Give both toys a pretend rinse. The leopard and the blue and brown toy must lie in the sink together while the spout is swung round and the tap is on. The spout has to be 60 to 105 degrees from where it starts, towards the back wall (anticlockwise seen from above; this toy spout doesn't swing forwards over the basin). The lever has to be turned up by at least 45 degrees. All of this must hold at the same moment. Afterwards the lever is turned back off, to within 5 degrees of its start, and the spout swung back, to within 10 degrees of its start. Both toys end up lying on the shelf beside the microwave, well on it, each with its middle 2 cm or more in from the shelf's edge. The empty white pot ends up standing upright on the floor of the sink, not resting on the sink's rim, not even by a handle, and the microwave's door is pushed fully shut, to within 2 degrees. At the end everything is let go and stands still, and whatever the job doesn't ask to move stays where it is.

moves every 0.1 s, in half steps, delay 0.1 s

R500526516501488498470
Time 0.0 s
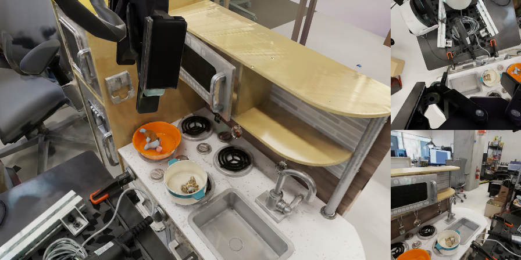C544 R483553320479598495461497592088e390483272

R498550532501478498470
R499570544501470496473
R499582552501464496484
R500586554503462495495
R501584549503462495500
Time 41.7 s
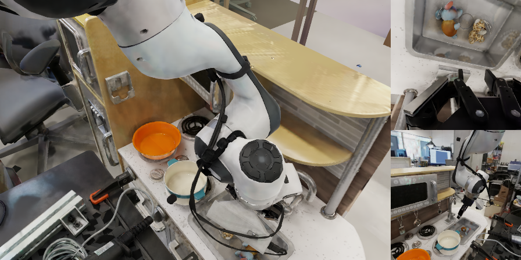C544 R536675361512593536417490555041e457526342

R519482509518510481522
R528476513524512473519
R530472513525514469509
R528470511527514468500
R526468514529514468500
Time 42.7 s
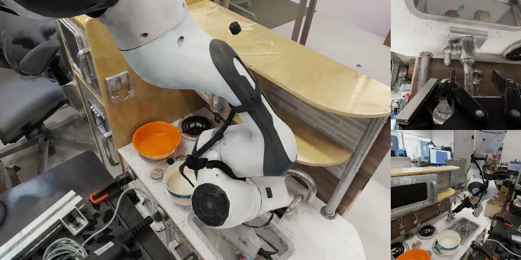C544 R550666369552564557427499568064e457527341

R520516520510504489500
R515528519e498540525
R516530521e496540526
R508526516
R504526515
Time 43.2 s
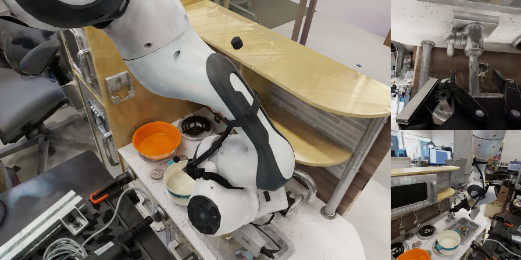C544 R554667372557557559428502569064e458531343

R503524512500502506500
R504522509500502506500
R506522509500504506500
R504522507500504506500
R503524505500504508500
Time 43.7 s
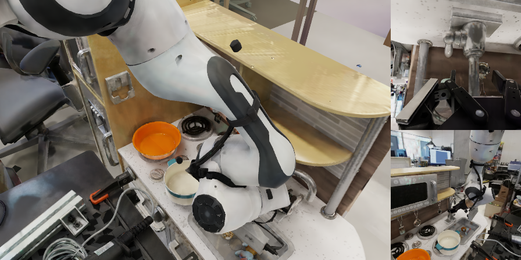C544 R556669375557557559427502568064e458534345

R498522501500504508500
R498520499498504509500
R495516495498504509460
R495514495498504509460
R494512493498504509460
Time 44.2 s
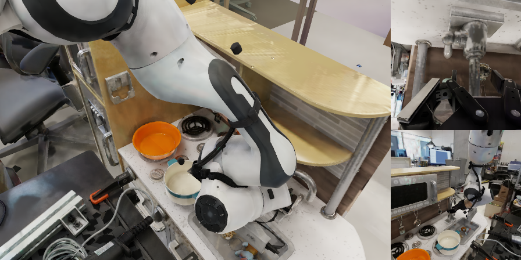C544 R557670376557556560427502568050e458536345

R494512493498504509460
R493512496498504507461e496506507
R493510498499502504471e494506508
R497508497499500502481
R497508497499500502481
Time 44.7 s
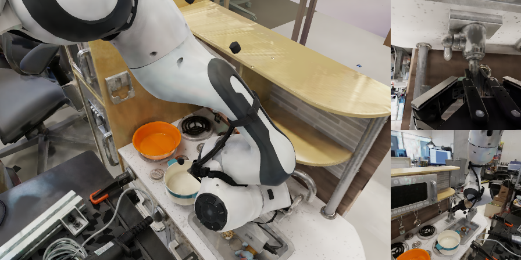C544 R556671375557558559428500569019e458536346

R495508497499500502481
R495508497
R497508497
R497508497
R497508497
R497508497
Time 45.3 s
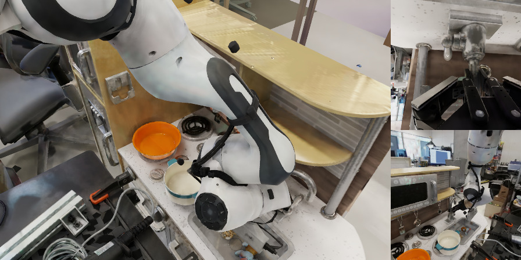C544 R556671375557558559428500569019e458537346

R497508497
R497508497
R497508497
R497506497
R497506497
R497506497
R497508497
R497508497
R497506497
R497506497
R497506497
R497506497
R498504499498486501490
R499500502500472500490
R497500503500458500490
R497500503503450497490
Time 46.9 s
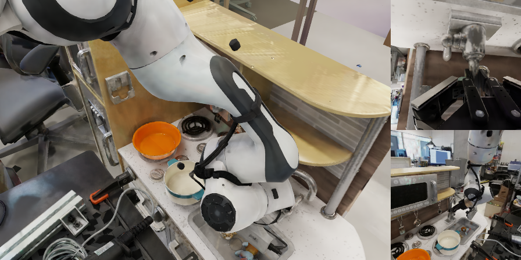C544 R556671376550560563421500562019e459537345

R495500503505446497490
R495500503507444496490
R495500503507442496490
R495500503508442498490
R493500504508440498490
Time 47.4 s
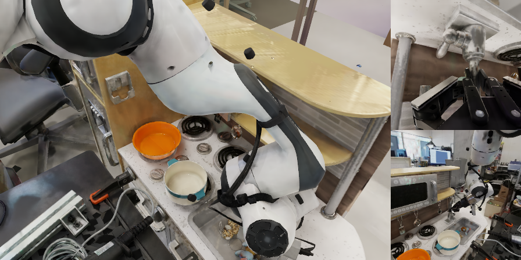C544 R556671376525560576405500532019e465541341

R493500504508440498490
R492500502508440498490
R490500503508440498490
R490500503508440500490
R490500503508438500490
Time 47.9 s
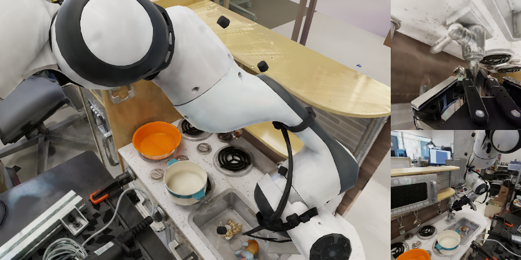C544 R555671376497559580400499497019e471550336

R490500501510438499490
R490500501510438499490
R490500501511442501490
R490500501511446501490
R490500501509458502490
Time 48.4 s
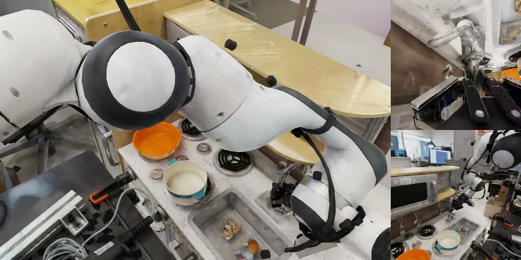C544 R554671376471559576406499465019e477560330

R490500501509466502490
R492500500508478500531
R492500500508484500531
R492500502508490500531
R498486507510492499521
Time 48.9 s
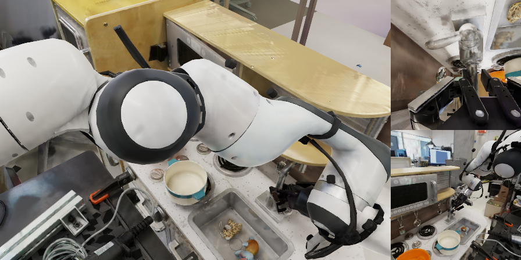C544 R553674375461559571411497454033e480567325

R504472507510494499511
R506466507510496499500
R507468502510498497500
R506474500508500498500
R502482501506500498500
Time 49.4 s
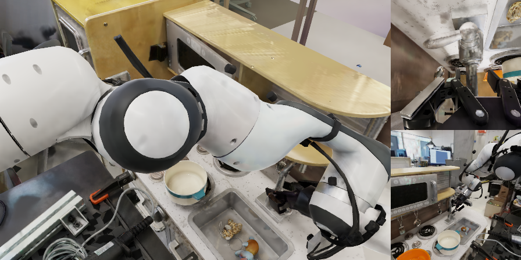C544 R553673375459557571413498451050e480569324

R501488504
R500492506
R500496506
R499498504
R497500503
